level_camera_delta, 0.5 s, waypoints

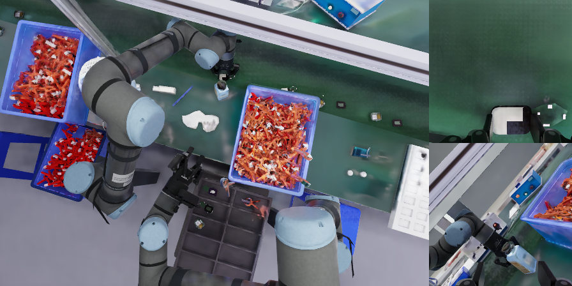R -64 756 79, 48 12 87, 55 73 -40, 60. L 45 988 486, -1 99 -14, 100 0 -9, 44. Camera 1008, 0 99 15, 100 0 0

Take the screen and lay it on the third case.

R500500500500500500499 L498495500500500500460
